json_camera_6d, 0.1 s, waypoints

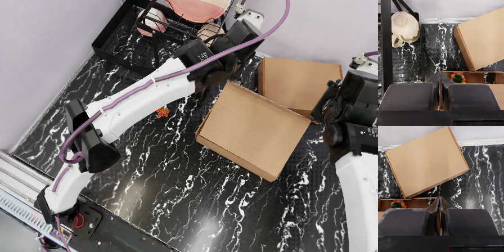R 347 -49 621, 39 -41 82, 87 46 -19, 1. L 120 -167 662, 37 -42 83, 89 43 -17, 1. Camera 750, -1 -35 -94
{"right": {"position": [0.347, -0.049, 0.621], "rotation": [0.305, -0.788, -0.535, 0.867, 0.462, -0.185], "gripper": 0.001}, "left": {"position": [0.120, -0.167, 0.662], "rotation": [0.283, -0.800, -0.529, 0.887, 0.428, -0.173], "gripper": 0.001}}

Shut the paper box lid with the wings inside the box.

{"right": {"position": [0.356, -0.034, 0.678], "rotation": [0.303, -0.807, -0.506, 0.870, 0.451, -0.199], "gripper": 0.000}, "left": {"position": [0.134, -0.157, 0.722], "rotation": [0.303, -0.804, -0.511, 0.880, 0.442, -0.173], "gripper": 0.000}}
